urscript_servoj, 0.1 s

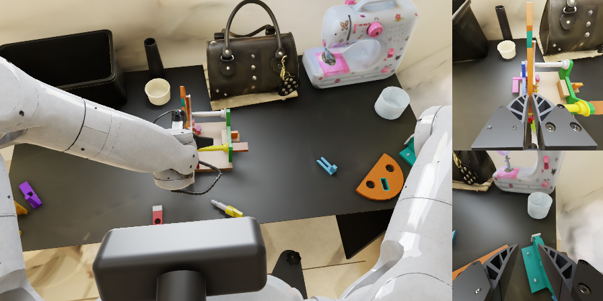R joints 4 -54 -134 -62 -177 -34 63, 438 -584 85, 70 17 -70, 25 -97 1, 35. L joints -21 -78 50 -108 -155 -24 46, 487 43 117, 66 -1 -75, -3 -100 0, 8. Camera 0 -27 856, 51 -4 -86, -7 -100 0
servoj([0.0763, -0.9436, -2.3456, -1.0906, -3.0963, -0.5878, 1.1082]) # right
rq_move(157) # right
servoj([-0.3707, -1.3701, 0.8744, -1.8840, -2.6976, -0.4270, 0.8066]) # left
rq_move(233) # left

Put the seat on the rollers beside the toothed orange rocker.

servoj([-0.0936, -0.9117, -2.4042, -0.9203, -2.9580, -0.6819, 1.1638]) # right
rq_move(155) # right
rq_move(255) # left
